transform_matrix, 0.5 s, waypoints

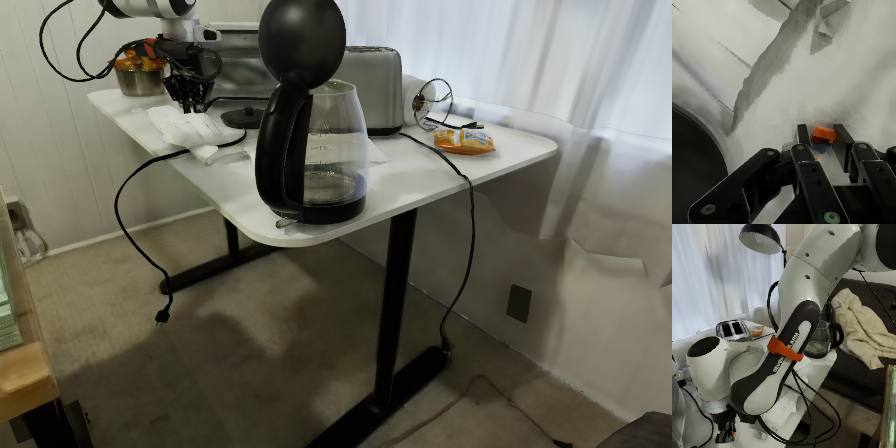R 505 399 16, 1 -1 -100, -56 83 -1, 25. Camera 117 -645 273, 57 67 -47, 77 -63 3
matrix: -0.826 -0.563 0.006 0.505 -0.563 0.826 -0.005 0.399 -0.002 -0.007 -1.000 0.016; gripper: 0.025

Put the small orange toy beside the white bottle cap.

matrix: -0.864 -0.504 0.001 0.473 -0.504 0.864 -0.003 0.441 0.001 -0.003 -1.000 0.057; gripper: 0.000
